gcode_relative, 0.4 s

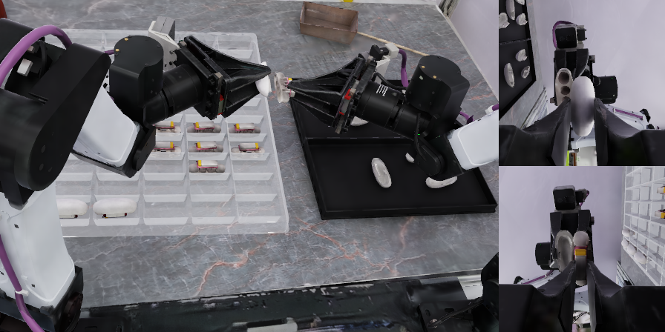R 300 -33 183, 54 84 -4, -5 -1 -100, 13. L 302 29 201, 54 -84 2, -2 1 100, 22. Camera -266 190 713, 61 -20 -77, -12 -98 16

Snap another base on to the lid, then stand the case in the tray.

T1 G91 G1 X-2.4 Y2.5 Z-3.0 A0.0 B0.0 C0.0 S0.0
T2 G91 G1 X-2.3 Y-2.7 Z-3.0 A0.2 B-0.3 C-0.3 S0.0
